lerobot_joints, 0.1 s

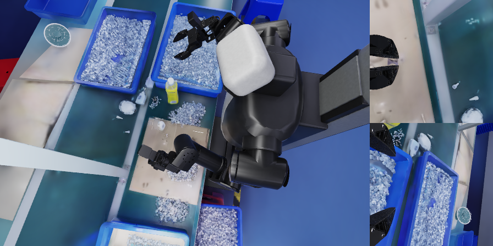R joints 18 -7 -28 -154 19 71 59, 381 -344 219, 80 19 -57, 25 -97 3, 92. L joints 5 0 -12 -131 -61 89 -59, 389 207 60, 52 -12 -85, -23 -97 0, 12. Camera 192 299 1047, 6 -30 -95, -98 -19 0
{"right_j1.pos": 17.7, "right_j2.pos": -7.2, "right_j3.pos": -27.7, "right_j4.pos": -154.0, "right_j5.pos": 18.9, "right_j6.pos": 70.6, "right_j7.pos": 59.2, "right_grip.pos": 100, "left_j1.pos": 4.9, "left_j2.pos": -0.2, "left_j3.pos": -12.5, "left_j4.pos": -130.8, "left_j5.pos": -61.0, "left_j6.pos": 89.5, "left_j7.pos": -58.7, "left_grip.pos": 13}

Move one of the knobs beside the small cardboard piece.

{"right_j1.pos": 17.7, "right_j2.pos": -7.2, "right_j3.pos": -27.7, "right_j4.pos": -154.0, "right_j5.pos": 18.9, "right_j6.pos": 70.6, "right_j7.pos": 59.2, "right_grip.pos": 100, "left_j1.pos": 4.9, "left_j2.pos": -0.1, "left_j3.pos": -12.8, "left_j4.pos": -130.9, "left_j5.pos": -61.3, "left_j6.pos": 89.4, "left_j7.pos": -59.1, "left_grip.pos": 0}
